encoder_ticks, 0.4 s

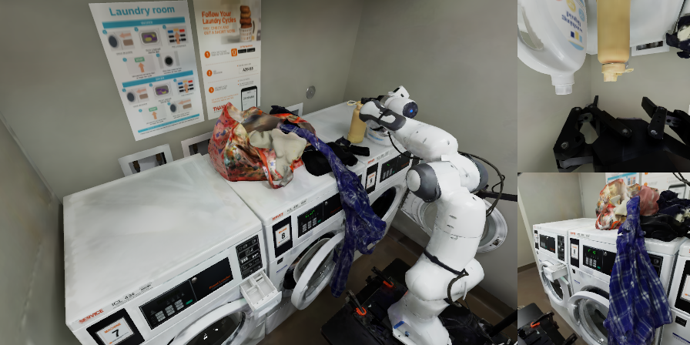R joints -19 15 -14 -88 41 181 -38, 674 -485 302, 81 -55 -21, 56 83 1, 88. Camera 13 742 752, 65 -48 -60, -59 -81 0
1829,2219,1887,1049,2514,4104,1617,88

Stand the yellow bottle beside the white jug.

1830,2216,1883,1047,2506,4101,1629,87
